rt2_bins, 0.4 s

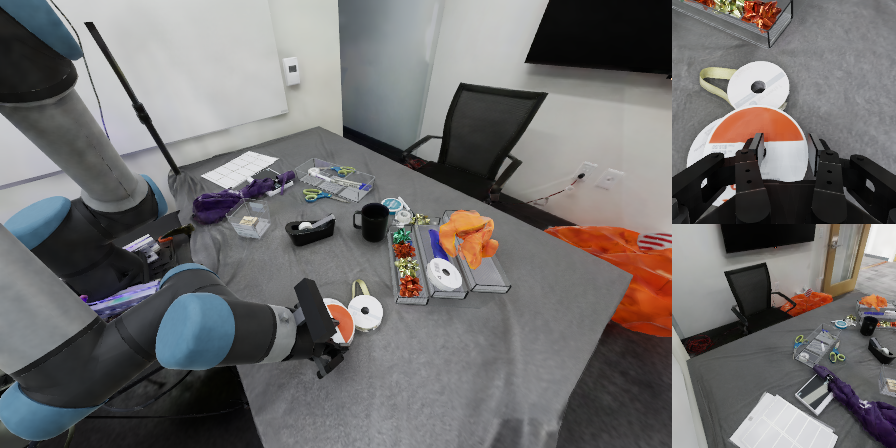R 398 -491 64, 59 -7 -81, -19 -98 -6, 39. Camera 311 -657 537, 40 62 -67, 81 -58 -6

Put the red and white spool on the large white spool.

0 128 129 131 128 129 128 254
